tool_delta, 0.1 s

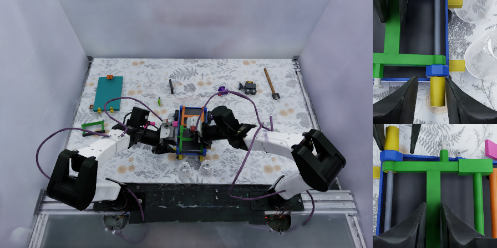R 15 841 421, -85 50 14, 5 -18 98, 14. L -57 850 389, 89 45 -4, -6 3 -100, 27. Camera 937, -1 86 50, 100 1 0

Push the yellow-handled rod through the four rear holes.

R500500500500500500486 L499503498499499497501
